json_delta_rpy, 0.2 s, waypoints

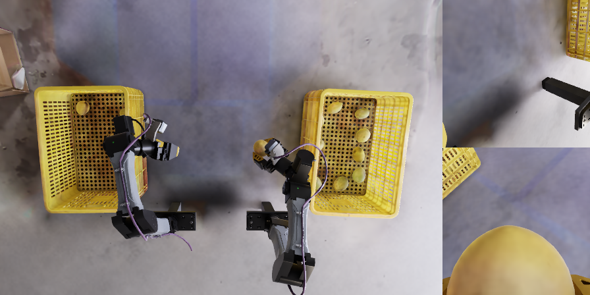R 319 -147 312, 50 67 -54, 68 -69 -23, 55. L 327 190 328, -9 -66 -74, -14 -73 67, 81. Camera 489 -1 1500, -14 0 -99, 0 -100 0

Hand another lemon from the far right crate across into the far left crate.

{"right": {"position": {"x": 3.9, "y": 44.9, "z": 0.6}, "rotation": {"roll": 2.2, "pitch": -6.5, "yaw": 8.2}, "grip": 0.53}, "left": {"position": {"x": 6.1, "y": -40.9, "z": 3.9}, "rotation": {"roll": -6.6, "pitch": 2.1, "yaw": -1.2}}}
